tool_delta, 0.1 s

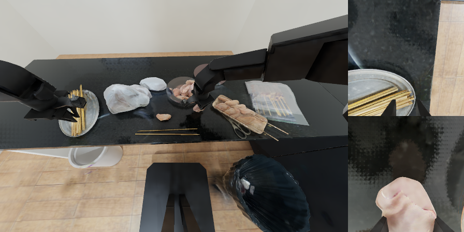R 143 433 313, 14 99 3, -40 3 92, 36. L -371 317 173, 0 100 -2, 4 -2 -100, 17. Base. Camera 478, 0 87 50, 100 0 0

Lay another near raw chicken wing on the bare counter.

R500500508500500500495 L500500500500500500502 B500500500
